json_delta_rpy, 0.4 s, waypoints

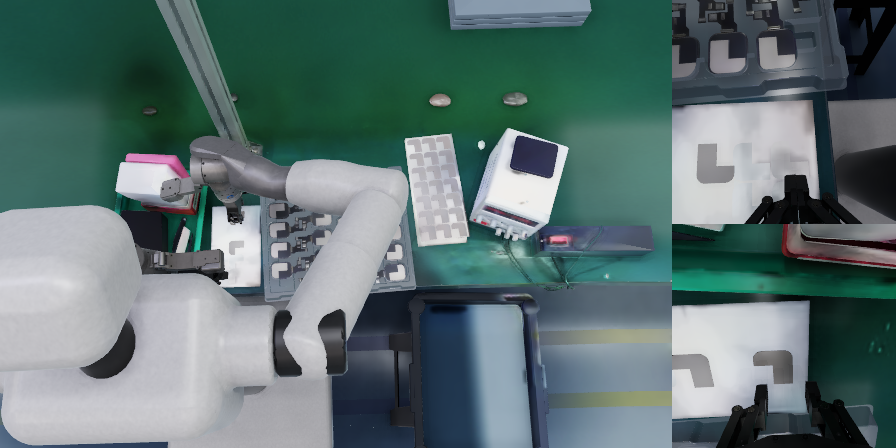R 333 -51 33, 0 0 -100, 100 0 0, 31. L 184 -21 30, 0 -62 -79, -100 -1 0, 0. Camera -51 -267 1243, 27 0 -96, -3 -100 -1

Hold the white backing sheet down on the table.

{"right": {"position": {"x": -0.6, "y": 1.1, "z": -4.7}, "rotation": {"roll": 0.1, "pitch": 0.3, "yaw": -0.2}, "grip": 0.43}, "left": {"position": {"x": 0.3, "y": -2.5, "z": -6.0}, "rotation": {"roll": 0.1, "pitch": -0.2, "yaw": 0.0}}}
